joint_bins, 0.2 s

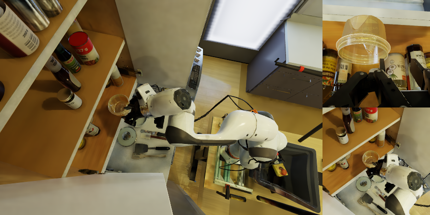R joints 2 4 3 -77 1 127 -1, 729 64 676, 70 6 -71, -9 100 0, 43. Camera 506 251 1352, 9 -35 -93, -97 -25 0

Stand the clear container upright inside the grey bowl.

128 132 128 130 128 130 128 125
